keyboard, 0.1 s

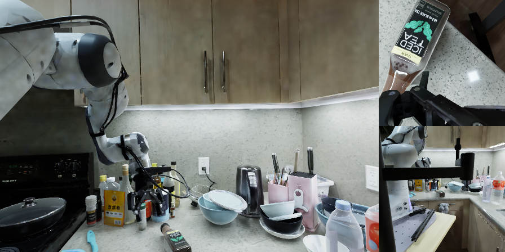R -153 344 685, 28 87 -40, -66 -13 -74, 88. Camera 477, 0 0 100, 100 2 0

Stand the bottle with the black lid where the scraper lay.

> d9 w3 e2 l2
